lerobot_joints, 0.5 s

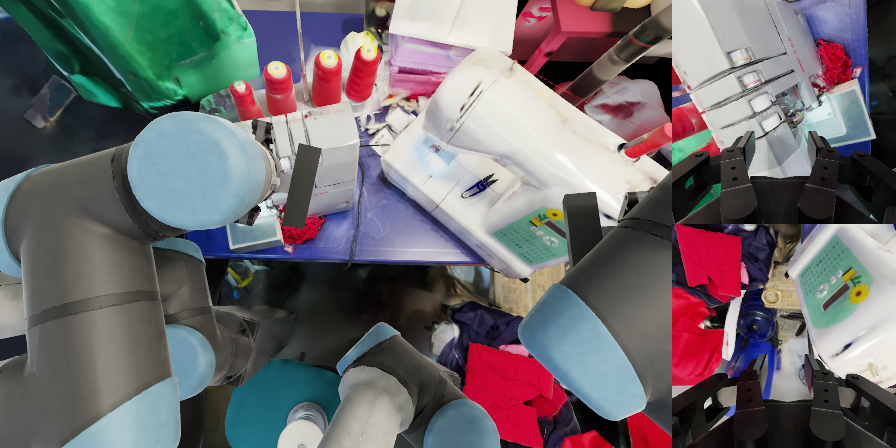R joints -208 -126 123 -106 -113 -133, 290 -345 714, 9 -49 -87, 98 17 0, 34. L joints -239 -131 126 -87 -67 30, 310 160 657, 36 17 -92, -93 0 -36, 48. Camera 148 6 1112, 24 5 -97, 24 -97 1
{"right_j1.pos": -208.4, "right_j2.pos": -126.4, "right_j3.pos": 122.6, "right_j4.pos": -106.0, "right_j5.pos": -113.1, "right_j6.pos": -132.7, "right_grip.pos": 40, "left_j1.pos": -238.8, "left_j2.pos": -131.3, "left_j3.pos": 126.2, "left_j4.pos": -87.3, "left_j5.pos": -67.0, "left_j6.pos": 29.7, "left_grip.pos": 56}

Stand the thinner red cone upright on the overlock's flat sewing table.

{"right_j1.pos": -208.4, "right_j2.pos": -126.4, "right_j3.pos": 122.6, "right_j4.pos": -106.0, "right_j5.pos": -113.1, "right_j6.pos": -132.7, "right_grip.pos": 41, "left_j1.pos": -221.2, "left_j2.pos": -122.0, "left_j3.pos": 120.0, "left_j4.pos": -95.7, "left_j5.pos": -72.5, "left_j6.pos": 78.0, "left_grip.pos": 56}
